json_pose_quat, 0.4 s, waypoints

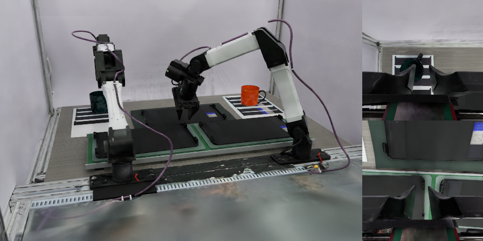R 285 40 84, 58 5 -81, 4 -100 -4, 37. L 654 321 142, 79 0 -61, 0 -100 0, 38. Camera -914 343 565, 90 -22 -38, -24 -97 0
{"right": {"position": [0.285, 0.040, 0.084], "rotation": [0.023, -0.951, -0.012, -0.307], "gripper": 0.037}, "left": {"position": [0.654, 0.321, 0.142], "rotation": [0.001, -0.898, 0.000, -0.439], "gripper": 0.038}}

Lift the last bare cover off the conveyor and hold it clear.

{"right": {"position": [0.286, 0.037, 0.057], "rotation": [0.003, -0.958, -0.017, -0.288], "gripper": 0.038}, "left": {"position": [0.622, 0.286, 0.152], "rotation": [0.007, -0.911, 0.003, -0.411]}}
